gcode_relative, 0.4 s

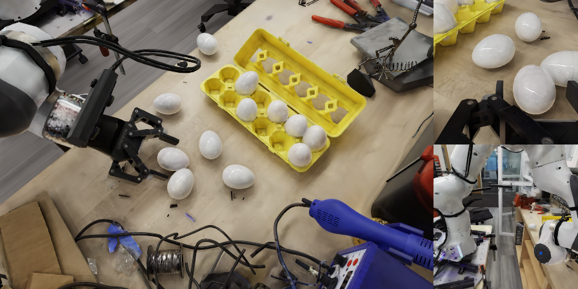R 621 -41 24, 77 45 -45, 49 -87 -3, 73. Camera 843 -155 554, -30 34 -89, 74 67 1

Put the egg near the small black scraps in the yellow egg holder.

G91 G1 X0.1 Y0.4 Z-0.2 A-0.2 B0.2 C-0.1 S13.4
